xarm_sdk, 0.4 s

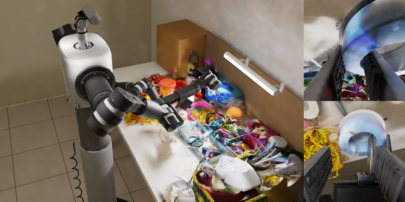R 485 -10 179, -45 26 -86, -49 -87 0, 40. L 426 -27 119, 39 -22 -89, 50 87 0, 18. Camera -253 -1453 1342, 31 77 -56, 93 -37 0
right.set_servo_cartesian([484.6, -9.9, 179.3, -179.8, 31.2, -29.5])
right.set_gripper_position(425)
left.set_servo_cartesian([426.1, -26.9, 119.4, 179.8, 26.8, 150.0])
left.set_gripper_position(188)

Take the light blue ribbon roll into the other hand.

right.set_servo_cartesian([481.2, 5.8, 181.0, -179.8, 31.1, -29.1])
right.set_gripper_position(408)
left.set_servo_cartesian([424.9, -27.3, 118.6, 180.2, 26.6, 150.4])
left.set_gripper_position(27)
